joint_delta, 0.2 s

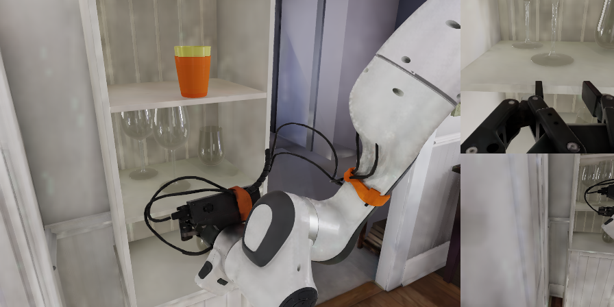R joints 25 -1 12 -148 -125 113 -26, 551 198 261, 98 -20 -6, -20 -98 0, 48. Camera 23 559 631, 70 -62 -35, -66 -75 0

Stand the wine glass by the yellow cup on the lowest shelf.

R486438485527522562431501
